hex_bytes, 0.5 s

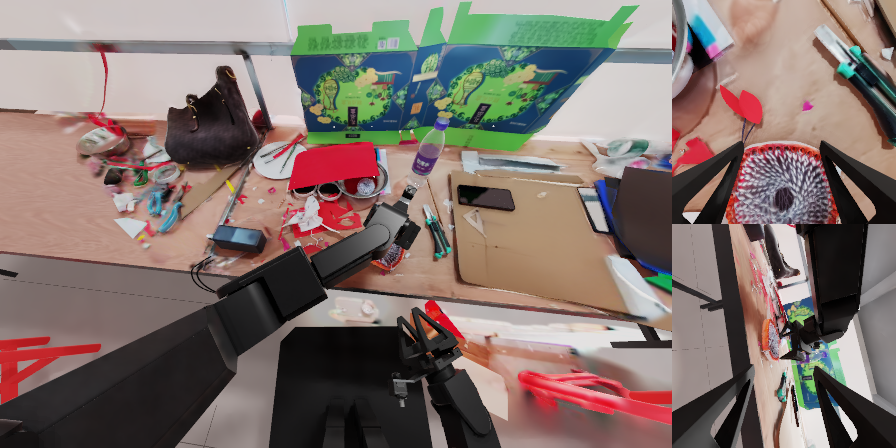R 144 494 55, -38 4 92, 22 -97 13, 67. L 146 533 293, 25 89 38, 83 1 -56, 84. Base. Camera 566, -2 86 50, 100 2 0

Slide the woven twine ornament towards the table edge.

9B04FC9AF7629014C36655AF85E6B38048157F3275800800800
